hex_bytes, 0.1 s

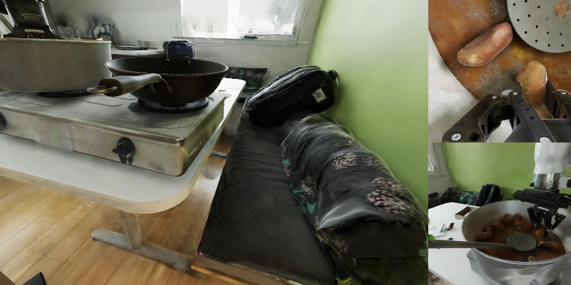R -504 96 571, -1 100 -2, 61 2 79, 29. Camera 287, 2 50 87, 100 -5 0

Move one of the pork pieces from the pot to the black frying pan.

7828326DD80280676AFF4
